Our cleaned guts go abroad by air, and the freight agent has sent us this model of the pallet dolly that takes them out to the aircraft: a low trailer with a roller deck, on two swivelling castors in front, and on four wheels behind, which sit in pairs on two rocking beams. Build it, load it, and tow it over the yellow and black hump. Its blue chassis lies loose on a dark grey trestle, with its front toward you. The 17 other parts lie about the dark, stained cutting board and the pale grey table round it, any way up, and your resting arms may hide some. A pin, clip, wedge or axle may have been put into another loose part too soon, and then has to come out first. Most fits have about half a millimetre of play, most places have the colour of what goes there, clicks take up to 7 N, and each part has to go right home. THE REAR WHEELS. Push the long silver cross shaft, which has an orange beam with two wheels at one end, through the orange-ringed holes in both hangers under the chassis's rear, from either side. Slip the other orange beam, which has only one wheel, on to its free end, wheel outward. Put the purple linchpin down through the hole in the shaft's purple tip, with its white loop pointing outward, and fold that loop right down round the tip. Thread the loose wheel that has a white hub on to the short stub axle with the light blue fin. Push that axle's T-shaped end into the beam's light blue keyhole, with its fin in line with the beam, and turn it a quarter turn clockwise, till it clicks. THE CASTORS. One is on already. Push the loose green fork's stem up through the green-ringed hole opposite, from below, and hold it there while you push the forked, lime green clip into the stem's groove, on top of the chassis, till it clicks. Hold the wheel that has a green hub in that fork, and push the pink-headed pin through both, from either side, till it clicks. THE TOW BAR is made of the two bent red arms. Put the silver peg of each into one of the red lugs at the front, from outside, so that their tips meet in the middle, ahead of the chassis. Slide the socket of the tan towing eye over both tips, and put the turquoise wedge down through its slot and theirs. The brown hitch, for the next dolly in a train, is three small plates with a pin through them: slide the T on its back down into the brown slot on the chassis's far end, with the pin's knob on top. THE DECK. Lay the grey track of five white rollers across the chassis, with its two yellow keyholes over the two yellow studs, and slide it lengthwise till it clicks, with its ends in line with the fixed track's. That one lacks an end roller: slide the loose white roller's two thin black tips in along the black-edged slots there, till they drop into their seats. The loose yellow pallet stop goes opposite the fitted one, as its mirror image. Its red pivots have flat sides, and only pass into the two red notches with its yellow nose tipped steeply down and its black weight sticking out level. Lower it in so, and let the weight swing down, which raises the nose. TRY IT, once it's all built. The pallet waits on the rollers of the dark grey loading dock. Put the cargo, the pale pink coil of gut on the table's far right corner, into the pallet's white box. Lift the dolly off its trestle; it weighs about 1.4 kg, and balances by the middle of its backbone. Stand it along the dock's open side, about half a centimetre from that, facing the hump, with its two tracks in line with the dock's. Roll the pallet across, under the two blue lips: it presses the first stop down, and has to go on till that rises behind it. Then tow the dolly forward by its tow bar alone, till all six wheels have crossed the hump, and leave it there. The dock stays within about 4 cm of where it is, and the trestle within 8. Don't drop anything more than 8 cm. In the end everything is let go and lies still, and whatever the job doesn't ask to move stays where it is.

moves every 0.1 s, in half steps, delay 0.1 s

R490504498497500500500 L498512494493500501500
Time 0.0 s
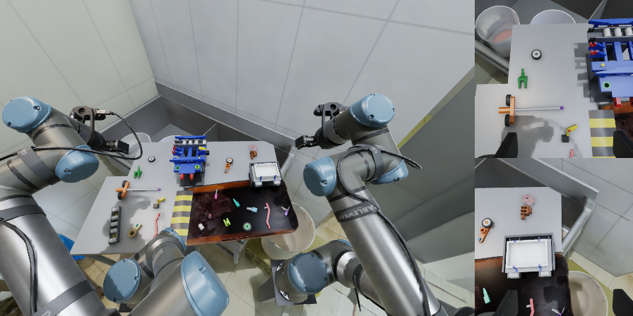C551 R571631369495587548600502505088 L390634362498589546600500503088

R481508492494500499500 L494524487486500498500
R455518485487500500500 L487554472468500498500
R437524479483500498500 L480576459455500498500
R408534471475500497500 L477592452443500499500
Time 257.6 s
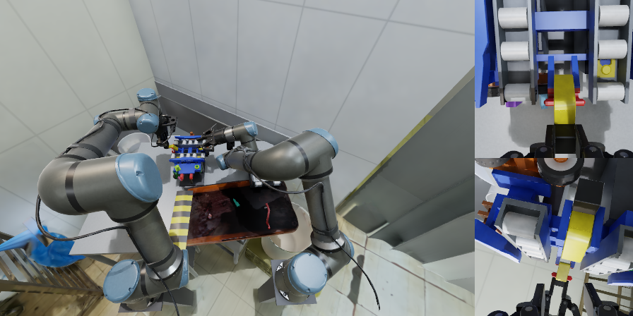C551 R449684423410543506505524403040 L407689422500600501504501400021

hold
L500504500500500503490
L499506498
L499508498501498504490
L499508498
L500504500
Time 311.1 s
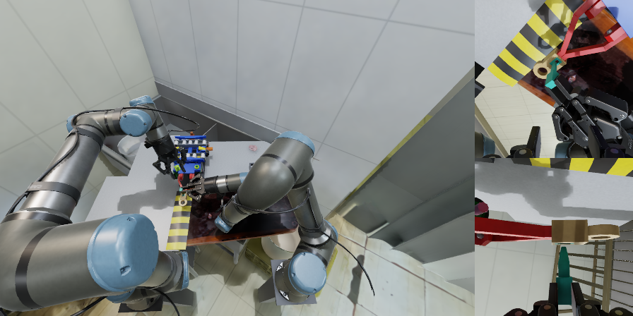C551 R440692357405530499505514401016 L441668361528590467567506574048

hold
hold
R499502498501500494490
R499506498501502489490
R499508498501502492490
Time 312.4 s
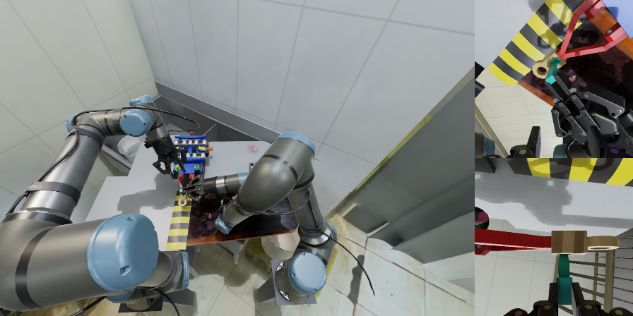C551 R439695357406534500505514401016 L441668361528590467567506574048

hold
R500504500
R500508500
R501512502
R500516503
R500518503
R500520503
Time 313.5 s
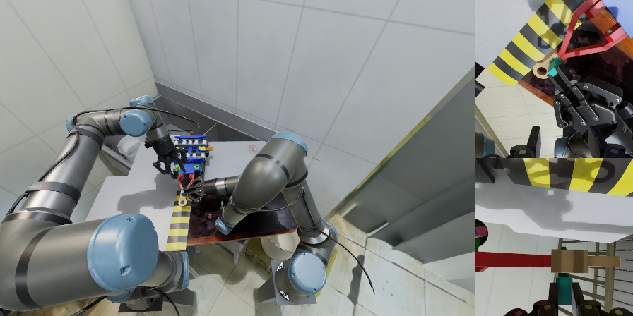C551 R439700357406534500505514401016 L441668361528590467567506574048

R500504500
hold
hold
hold
R500502500500500497520
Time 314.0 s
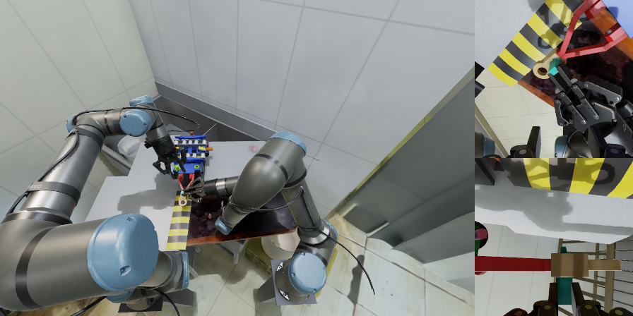C551 R439701358406534500505514401016 L441668361528590467567506574048

R500500500500500497520
R500500500500500500520
R502498499500500500511
R509498498
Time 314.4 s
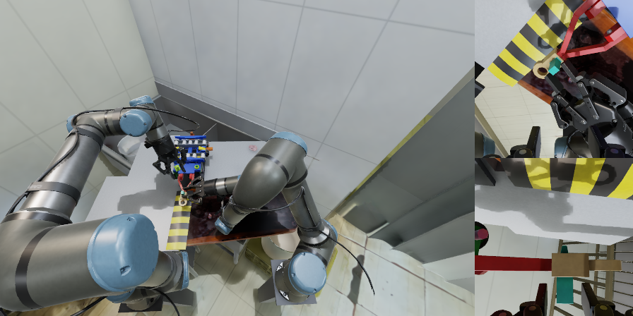C551 R439701357406534500505514401036 L441668361528590467567506574048

R516494500
R530488502
R541484500
R540484501
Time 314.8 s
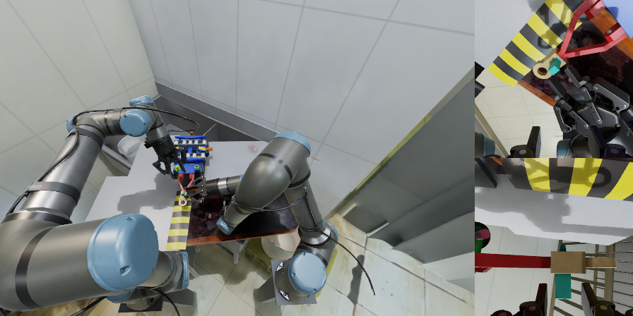C551 R444699357406535500505514401036 L441668361528590467567506574048

R528488500
R514494502
R507498499
hold
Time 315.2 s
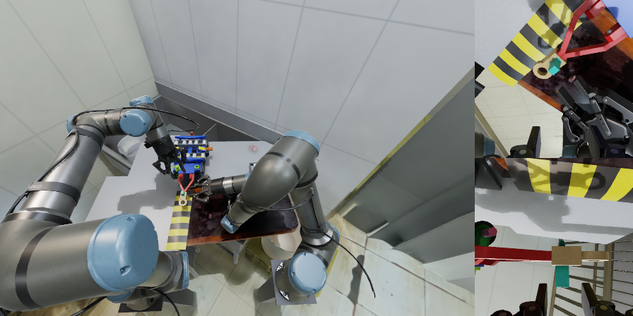C551 R447698357406535500505514401036 L441668361528590467567506574048

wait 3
R510496510
R521494519499502498500
R546496545492510493500
R564496567486518488500
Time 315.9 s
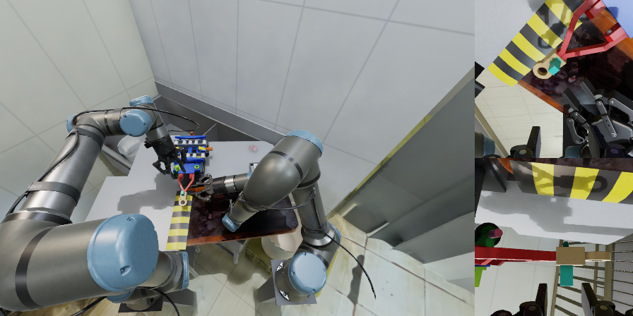C551 R451697361407537502503513401036 L441668361528590467567506574048

R585502593474530480500
R594506607469536474500
R597510617463544470540
R595514619464548468540
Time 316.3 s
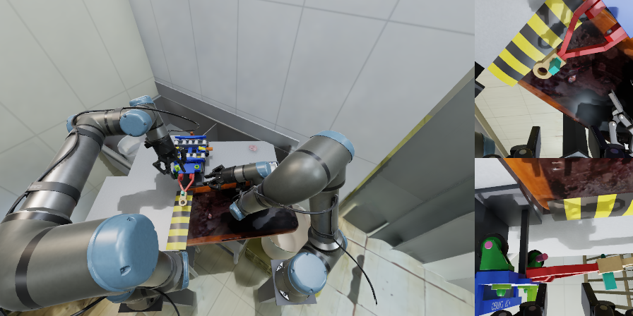C551 R468699379415552513482495402037 L441668361528590467567506574048

R592516621461552467540
R592518621461552467531
R592520621462552469518
R592522618462554466505
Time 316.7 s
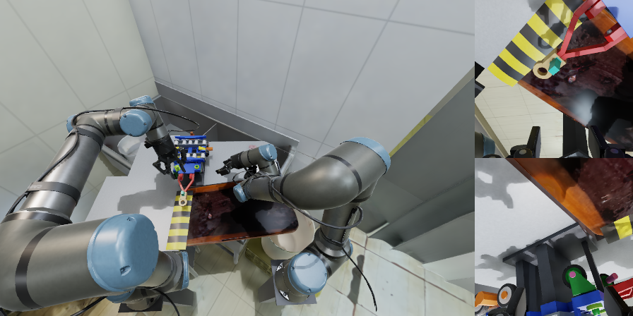C551 R482702398432570521453481414078 L441668361528590467567506574048

R592524621462554466500
R591524619464554468500
R591530619467552468500
R591532617465552466500
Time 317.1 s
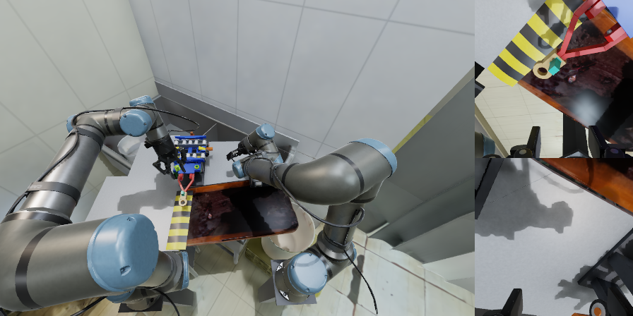C551 R501707423459589522420477445080 L441668361528590467567506574048

R590536618467550465500
R590536618468550467500
R588542616472546469500
R590544615471544470500
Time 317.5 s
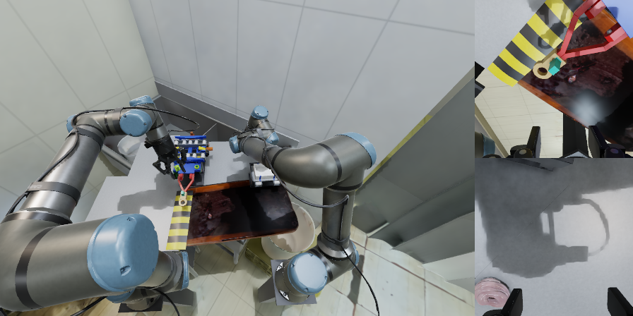C551 R516712442482598513405486473080 L441668361528590467567506574048

R579548601477534475500
R569546589481528479500
R546540558491516489500
R531530539495508494500
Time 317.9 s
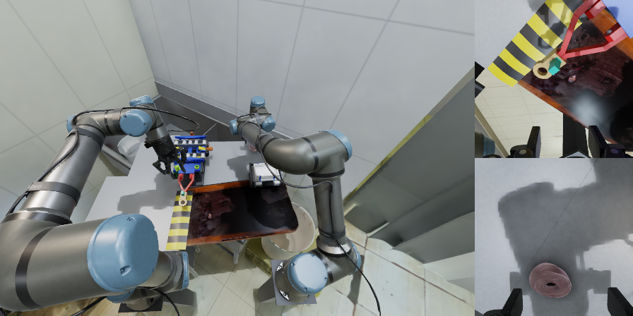C551 R529720460499600501400499494080 L441668361528590467567506574048

R514518514
R506508508
hold
hold
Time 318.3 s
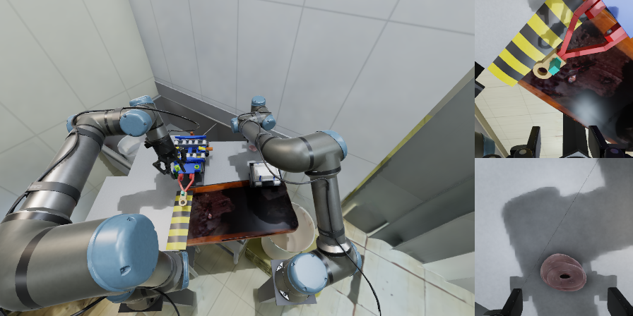C551 R532722463500600500400500496080 L441668361528590467567506574048

R501498502500490500500
R501494502500480500500
R500492500498454501500
R498490501498434501500
R498492501498410501500
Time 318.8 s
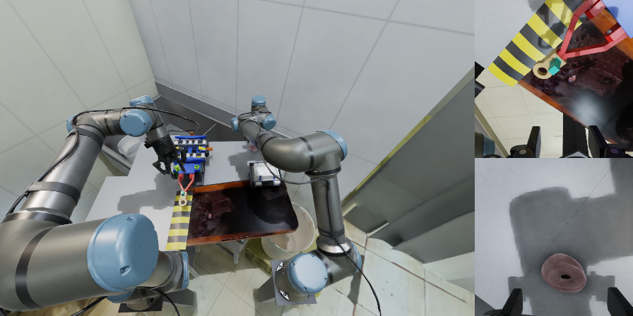C551 R532722463500600499404500472080 L441668361528590467567506574048

R498494501500398500500
R498500501500402500500
R498504501501412502500
R498508501501440502500
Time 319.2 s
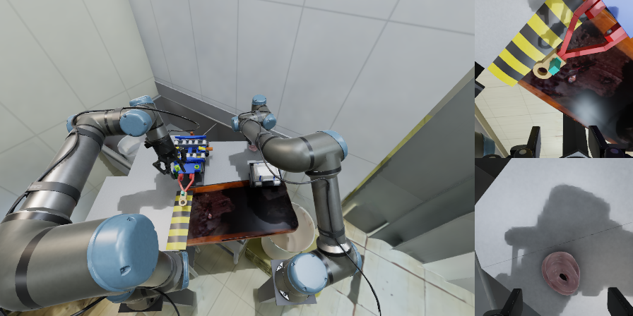C551 R532721463501600499433500426080 L441668361528590467567506574048

R500510500500458500500
R499508498500484500500
R499504498500494500500
hold
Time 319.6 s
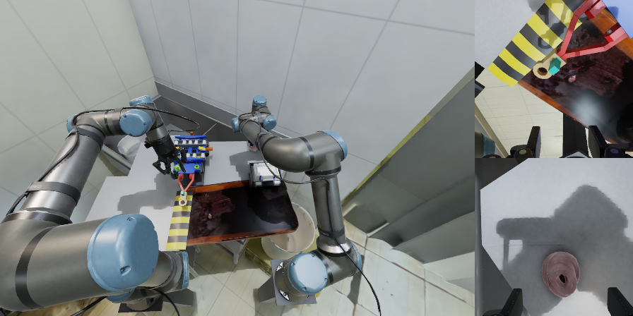C551 R532723463500600500452500412080 L441668361528590467567506574048

hold
hold
R498512501500494500500
R497524503500486500500
R497548503500482500500
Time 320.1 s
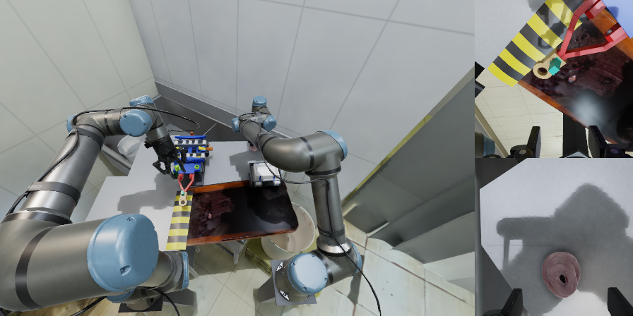C551 R532724464500600500455500411080 L441668361528590467567506574048

R498564501500482500500
R498564501498488501500
R499552498
R499534498
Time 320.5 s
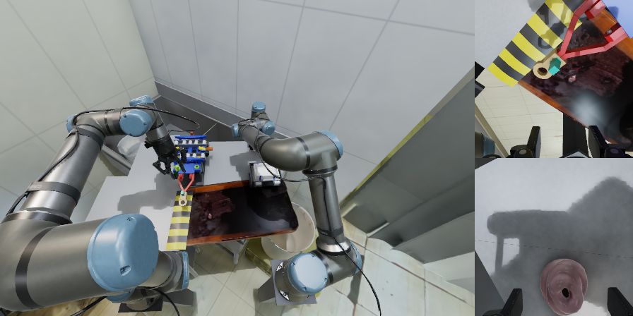C551 R532733464500600500463500407080 L441668361528590467567506574048

R500520500
R500512500
R502506499
R502504499500500500460
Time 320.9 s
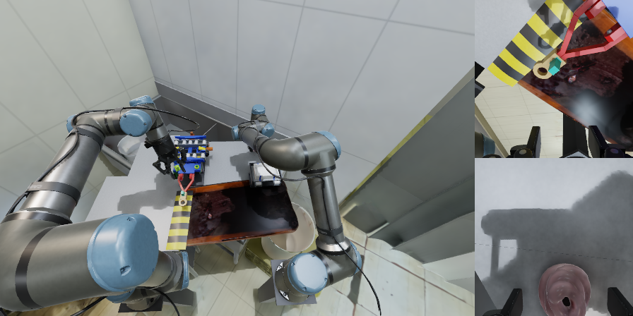C551 R532737464500600500463499407080 L441668361528590467567506574048

R502504499500500500460
R500502500500500500460
R500502500500500500460
R502502499500500500460
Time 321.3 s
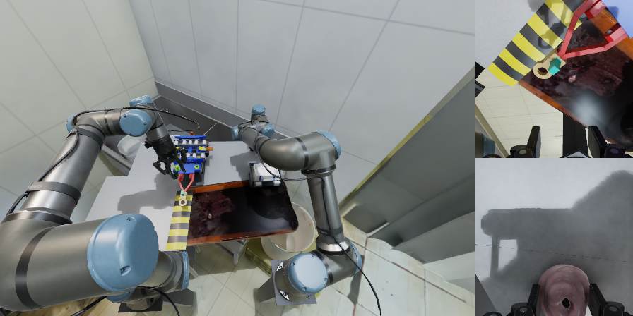C551 R532737464500600500463500407039 L441668361528590467567506574048

R502502499500500500462
R500502500500500500462
R500500500500500500462
hold
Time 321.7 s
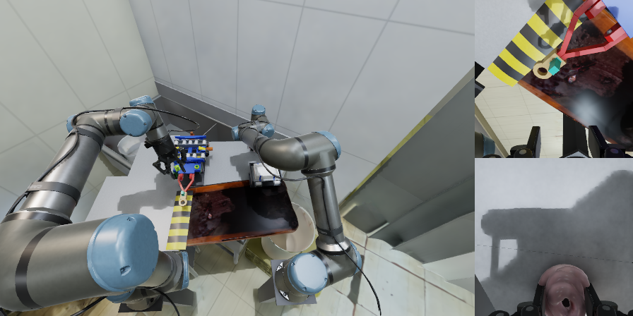C551 R532737464500600500463499407039 L441668361528590467567506574048

R500488500
R500474500
R502452496
R500436497
R505424471503510500490
R507422445503516500490
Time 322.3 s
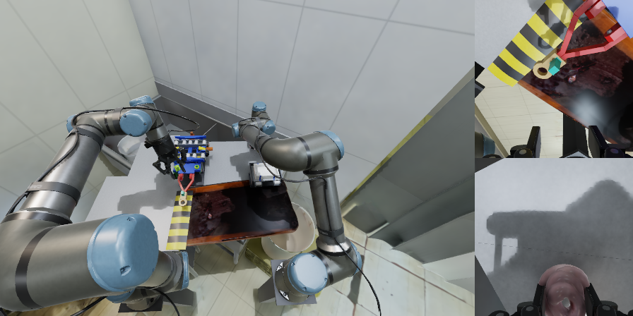C551 R532730462500600499462499407039 L441668361528590467567506574048

R513414410500530500490
R514412396500538500490
R519414380500548500490
R519418377503550500490
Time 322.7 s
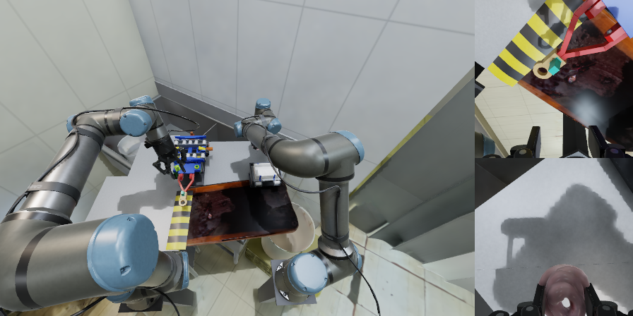C551 R535715446500600499445499417039 L441668361528590467567506574048

R519424374503552500490
R519428374503552500490
R520436371500554500490
R520440368500554500490
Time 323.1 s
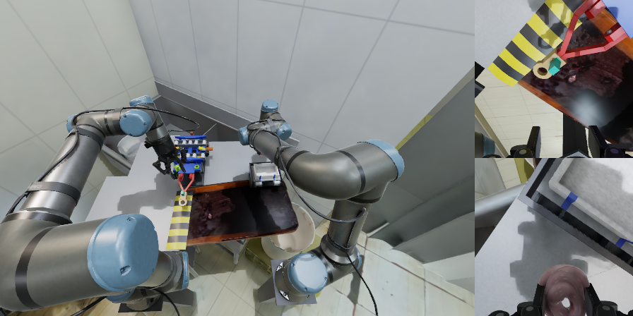C551 R539702423500600499421500439039 L441668361528590467567506574048

R519456377500546500490
R518470388503538500490
R511490424503524500490
R507498451503514500490
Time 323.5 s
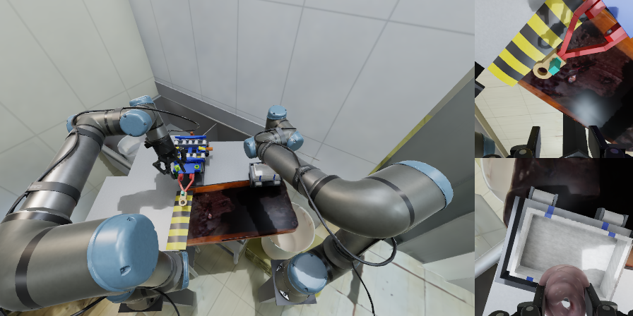C551 R543695401500600499407500464039 L441668361528590467567506574048

R501502482
R501500492
hold
hold
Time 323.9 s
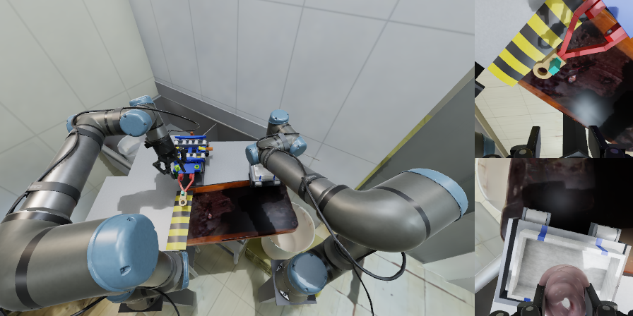C551 R544695397500600500405500468039 L441668361528590467567506574048

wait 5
R497510500499502498490
R494522499
R493542501497504497490
R496556501
R498560501
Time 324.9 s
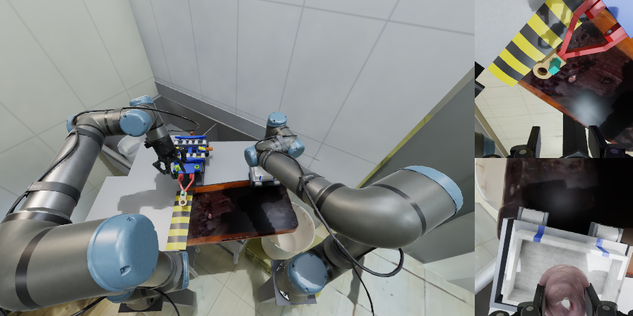C551 R543701397501600500405501469039 L441668361528590467567506574048

R502556499
R502540499
R502528499
R500512500
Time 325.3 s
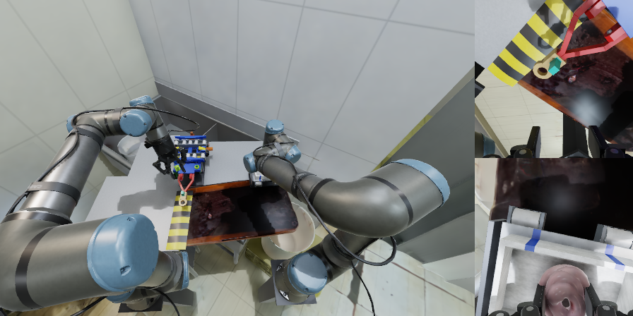C551 R543709397501600500405501469039 L441668361528590467567506574048

R500506500
hold
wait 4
L494490505
R500498500 L485480510
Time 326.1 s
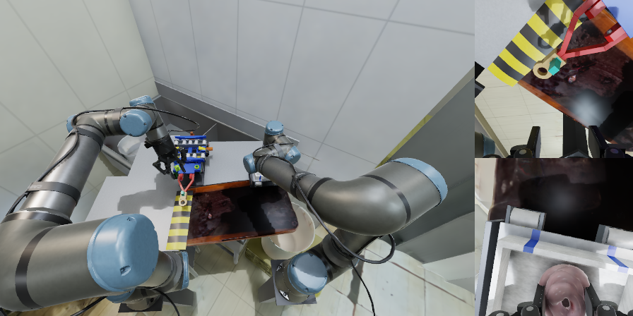C551 R543710397501600499405501469039 L441668361528590467567506574048

R500496500500500497520 L460456524505500503500
R498496501500500497520 L442440534509500505500
R498498501502500499520 L416424549516500510500
R498498501501500502513 L401422556521502514500
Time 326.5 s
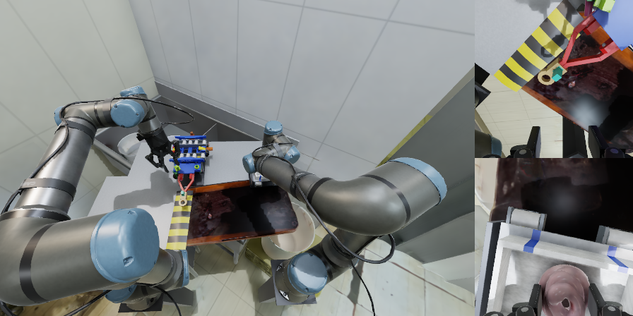C551 R543710396502600499405502469052 L433659366526592471567504574048

R498484501 L389422563525502518500
R500470500 L386426563526502520500
R500446503 L383432565525500521500
R498436501 L380438565524500524500
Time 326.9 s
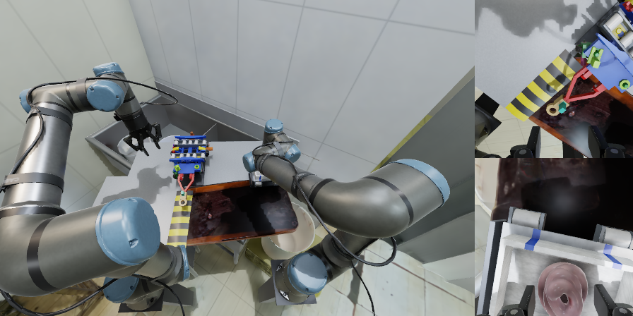C551 R543705396502600499405502469059 L411644378514598487567500574048

R484434505 L388456562520498522500
R468444508500504500500 L397470554519498521500
R425460519501508502500 L428492538510498512500
R392470525501510502500 L453502525506500508500
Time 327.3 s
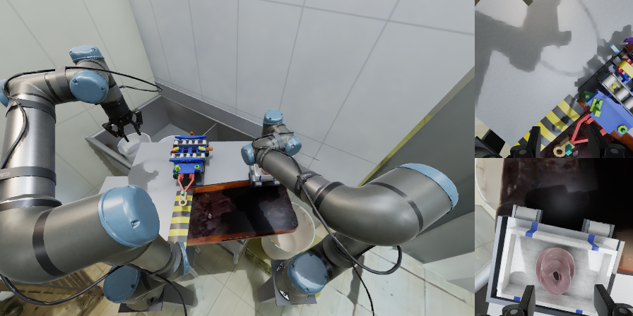C551 R539696398502600499404502471059 L394638387502600498566500575048

R363480531501510502477 L482508512
R356480531500510500477 L491502505
R351482532500510500478 L500502500
R350482533500510500494
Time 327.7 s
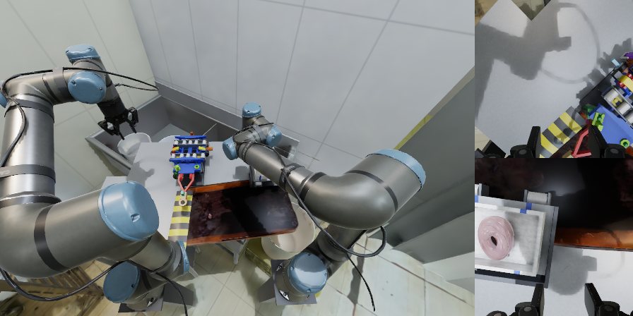C551 R515691403501600499403501477039 L389638390500600500566500575048

R351482535501510502500
R351482535501510502500
R353484534501510502500
R351484532500510500500
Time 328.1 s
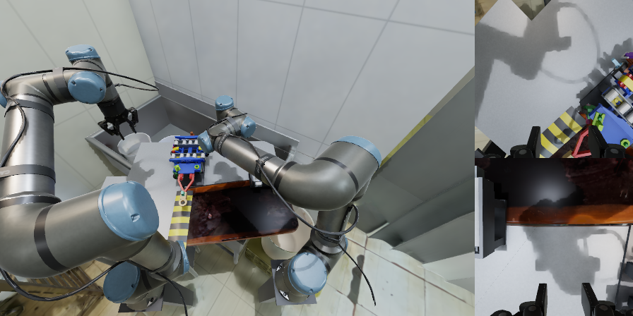C551 R484688410501600500401501484036 L389638390500600500566500575048

R351488532498510501500
R350488533498510501500
R350498533500510500500
R349504532500510500500
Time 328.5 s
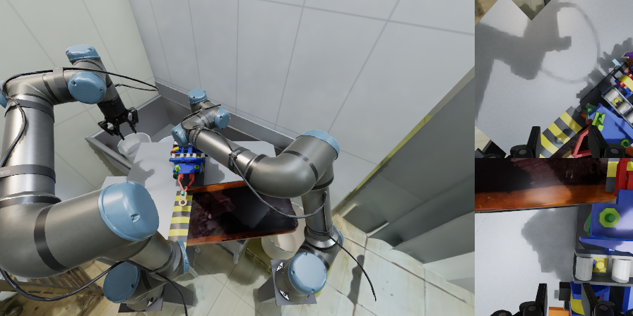C551 R457685416500600499400500491036 L390638390500600500566500575048

R375530526500510500500
R399548522501508502500
R446554510
R472544507
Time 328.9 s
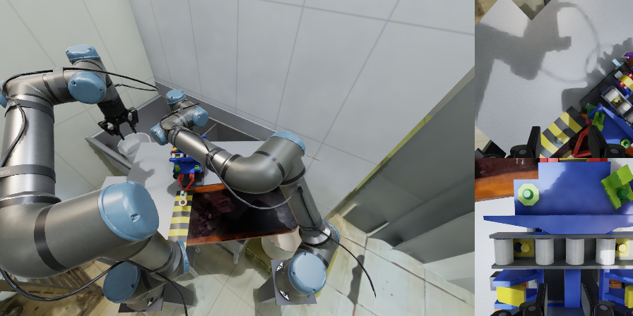C551 R439691420500600500400500495036 L390638390500600500566500575048

R496524501
R498514501
hold
hold
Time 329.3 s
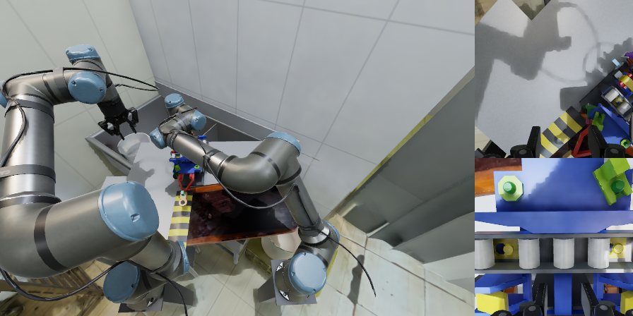C551 R437695421500600500400500496036 L390638390500600500566500575048

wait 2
R499510498
R499520498
R499534498
R500542500
R500542500
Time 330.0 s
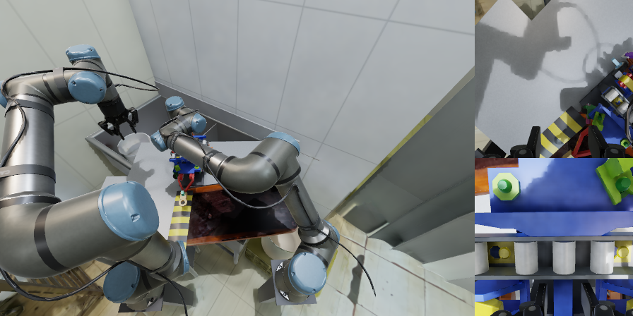C551 R437700420500600500400500496036 L390638390500600500566500575048

R500534500
R500522500
R500514500
R500506500
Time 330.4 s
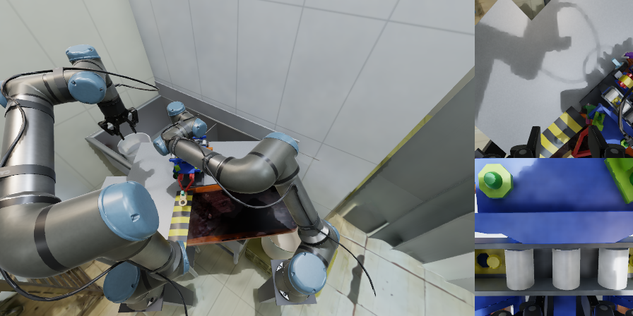C551 R437704420500600500400500496036 L390638390500600500566500575048

R500504500
R500502500500500500464
R500502500500500500464
R500502500500500500466
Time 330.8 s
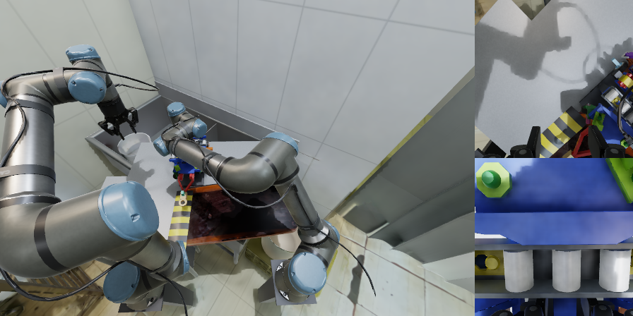C551 R437705420500600500400500496021 L390638390500600500566500575048

R499502498498500501479
R499502498498500501479
R499502498498500501479
hold
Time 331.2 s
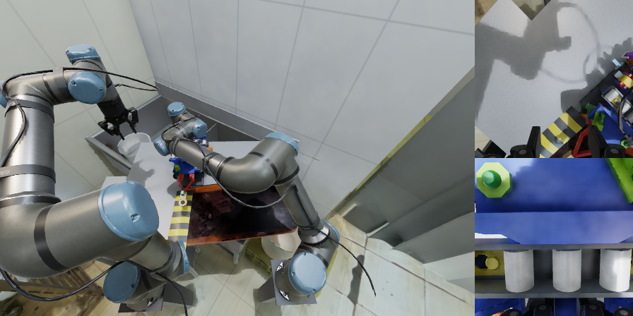C551 R437705420500600500400500496022 L390638390500600500566500575048

R499500498
hold
R500498500
hold
R499496498
R499496498
R500488500
R500480500
R500466500
R498456501
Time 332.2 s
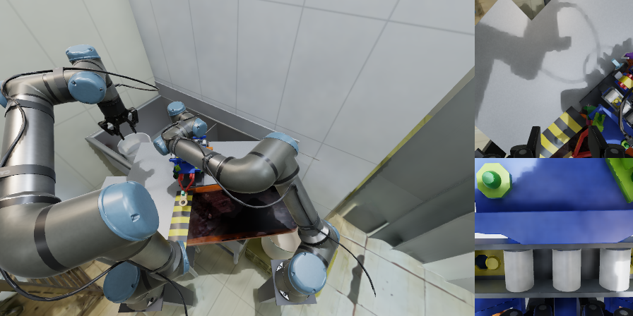C551 R437704420500600499400500496022 L390638390500600500566500575048

R497436500
R497422503
R497414503
R497414503
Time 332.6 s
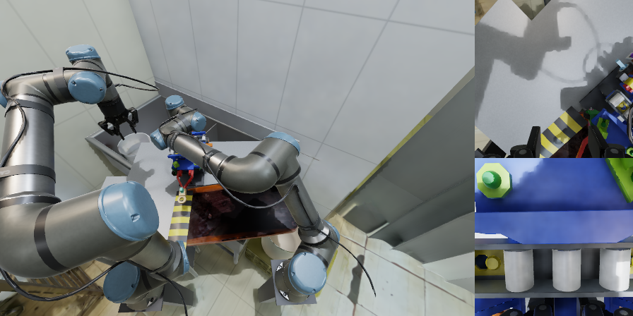C551 R437693420500600499400500496022 L390638390500600500566500575048

R497428503
R498440501
R498464501
R498476501
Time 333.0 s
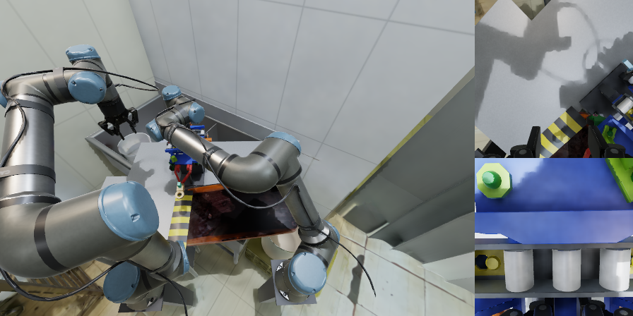C551 R437685420500600499400500496022 L390638390500600500566500575048

R498486501
R498486501
R498486501
R498490501
